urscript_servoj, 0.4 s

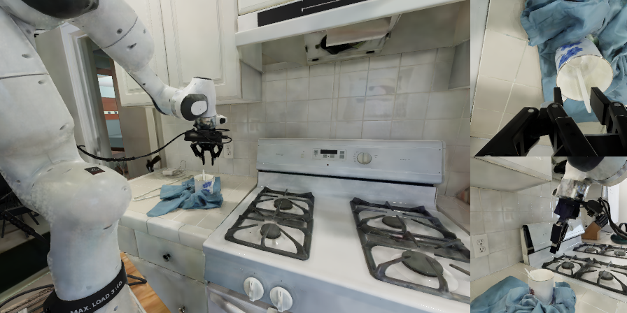R joints 15 -15 2 -142 16 141 -32, 475 175 189, 19 24 -95, -63 77 7, 31. Camera -41 -458 396, 72 66 -22, 67 -74 -4
servoj([0.2580, -0.2694, 0.0400, -2.4787, 0.2796, 2.4602, -0.5572])
rq_move(159)

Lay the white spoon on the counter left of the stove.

servoj([0.3268, -0.2128, 0.0524, -2.4808, 0.3635, 2.6105, -0.6770])
rq_move(160)
